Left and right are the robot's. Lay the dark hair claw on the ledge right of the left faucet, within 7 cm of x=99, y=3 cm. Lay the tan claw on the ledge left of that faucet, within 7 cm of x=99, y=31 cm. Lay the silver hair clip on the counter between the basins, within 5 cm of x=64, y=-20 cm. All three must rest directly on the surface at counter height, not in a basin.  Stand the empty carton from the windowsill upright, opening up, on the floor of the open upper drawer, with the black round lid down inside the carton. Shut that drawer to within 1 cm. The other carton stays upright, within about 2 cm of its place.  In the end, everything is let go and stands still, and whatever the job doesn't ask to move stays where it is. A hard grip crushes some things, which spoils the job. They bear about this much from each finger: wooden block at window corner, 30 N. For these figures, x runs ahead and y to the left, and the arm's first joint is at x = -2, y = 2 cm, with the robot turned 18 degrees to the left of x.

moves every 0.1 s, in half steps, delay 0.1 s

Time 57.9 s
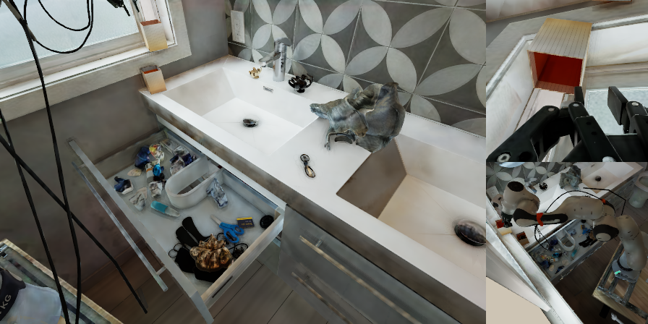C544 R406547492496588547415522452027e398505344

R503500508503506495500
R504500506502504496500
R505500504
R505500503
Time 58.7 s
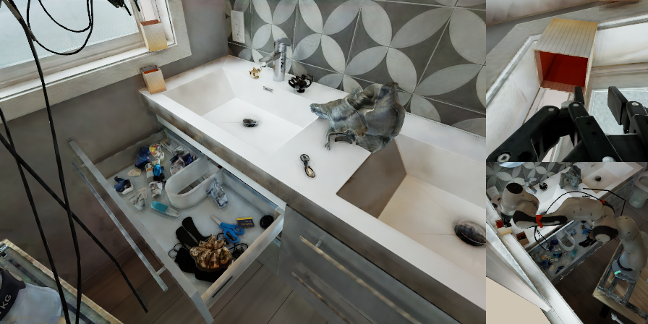C544 R407546493500588548415525454027e397505344

hold
R498518508
R499536517
R499550526
R500558533
R500556533
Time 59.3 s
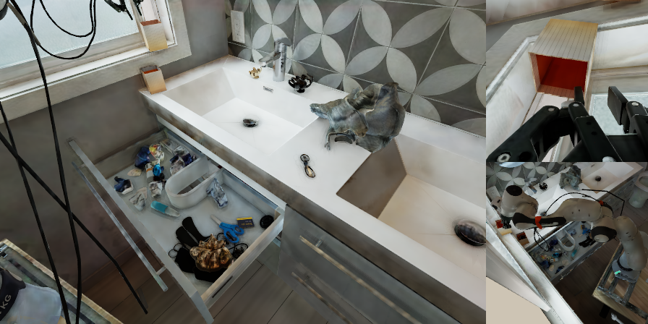C544 R407551495500588547415524454027e397508346

R501550531
R503538528
R502528523
R503514517
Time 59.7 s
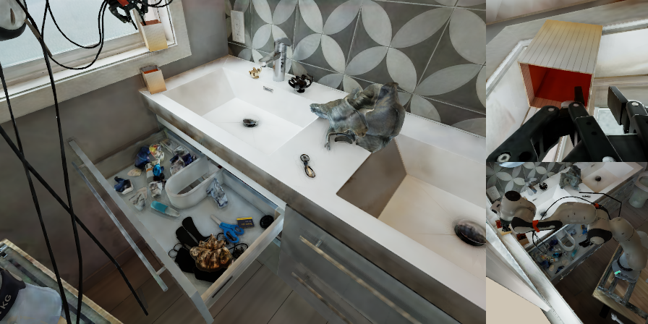C544 R406559499500588547415524454027e397513349

R504504511
R504498506
R504496502
R503496499
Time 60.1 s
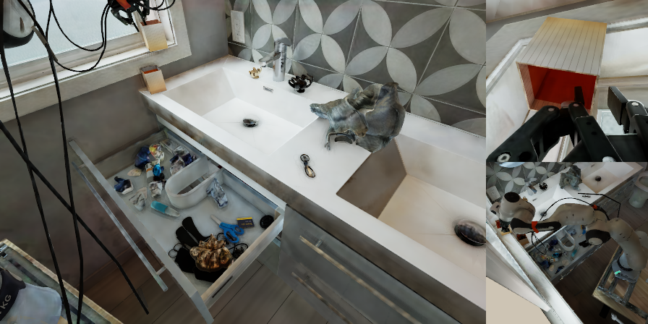C544 R406561501500588548415525454027e397516351

hold
hold
hold
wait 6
R499502497500500500479
